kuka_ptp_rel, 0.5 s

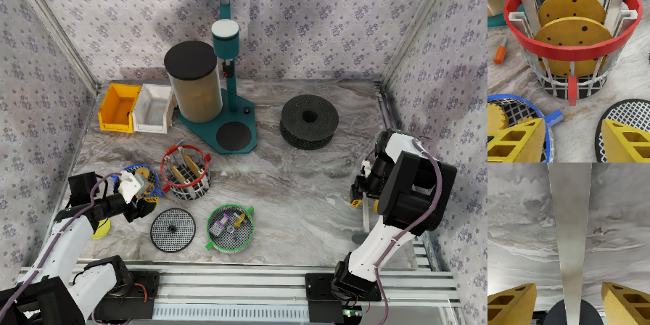R joints -21 110 71 -73 3 -9, 227 -403 36, -38 8 -92, -21 -98 0, 51. L joints 14 58 23 -23 47 50, 239 245 90, 54 -60 -59, -75 -66 0, 43. Camera -84 -49 877, 48 2 -88, 1 -100 -2

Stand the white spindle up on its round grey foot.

R: PTP_REL {A1 -0.01, A2 -0.04, A3 -0.04, A4 0.07, A5 -0.01, A6 -0.01}
R: GRIP(52.1)
L: GRIP(43.7)
